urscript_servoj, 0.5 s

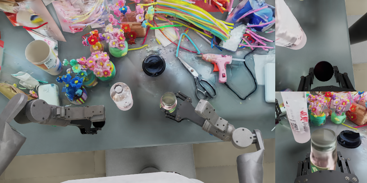R joints -27 10 4 -89 0 -19 54, 302 -91 66, 56 80 -23, 82 -57 0, 57. L joints 3 55 27 -116 5 28 -66, 252 155 73, -4 -49 -87, -100 1 4, 44. Camera 151 -24 912, 23 4 -97, -6 -100 -6
servoj([-0.4714, 0.1719, 0.0686, -1.5591, -0.0062, -0.3390, 0.9373]) # right
rq_move(54) # right
servoj([0.0503, 0.9621, 0.4630, -2.0226, 0.0941, 0.4918, -1.1531]) # left
rq_move(99) # left

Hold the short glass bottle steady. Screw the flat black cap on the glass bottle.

rq_move(200) # right
servoj([-0.3846, 1.0313, 0.5521, -2.2682, -0.0928, 0.9631, -1.3915]) # left
rq_move(255) # left
